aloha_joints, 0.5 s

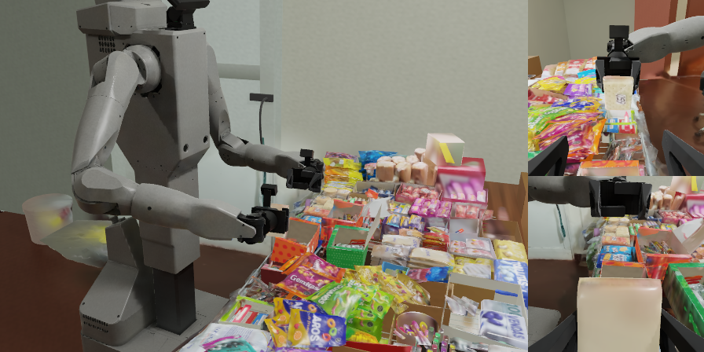R joints -28 -48 43 81 -41 10 76, 544 -163 264, -13 97 -22, 99 14 4, 58. L joints 5 20 -15 -94 24 1 67, 522 30 290, 14 -99 8, -99 -14 -1, 73. Torso joints -298. Base. Camera 1216 -1494 933, -45 83 -34, 88 48 0
[0.084, 0.348, -0.259, -1.635, 0.423, 0.014, 1.161, 0.81, -0.487, -0.837, 0.742, 1.417, -0.723, 0.180, 1.321, 0.64, -0.298, 0.000, 0.000, 0.000]

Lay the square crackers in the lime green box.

[0.056, 0.401, -0.210, -1.642, 0.462, 0.004, 1.202, 0.84, -0.591, -0.984, 0.822, 1.409, -0.291, 0.093, 1.320, 0.58, -0.298, 0.000, 0.000, 0.000]
